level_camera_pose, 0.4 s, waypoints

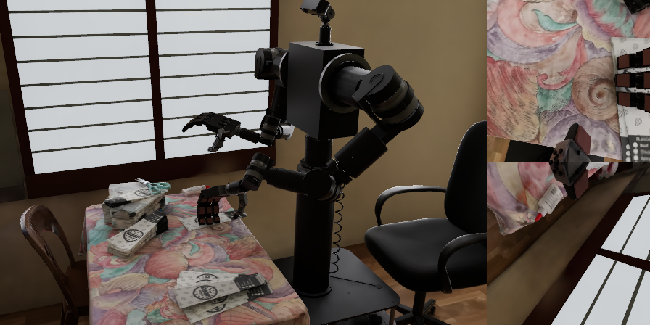R -179 718 2223, -87 38 -32, -35 0 94, 117, tips -37 84 167, 68 210 227, 65 238 202, 65 258 170. L -69 911 1802, 44 68 58, 86 -50 -6, 90, tips -29 -94 162, 6 -186 191, 0 -210 166, -1 -232 139. Camera 957, 0 34 94, 100 0 0
R455680806413538468465500594117t500500500i500500500m500500500r500500500 L483728701544568558586450494090t500500500i500500500m500500500r500500500

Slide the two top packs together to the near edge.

Rt500500499r499500500 L480728706544568558586450493090r499501500
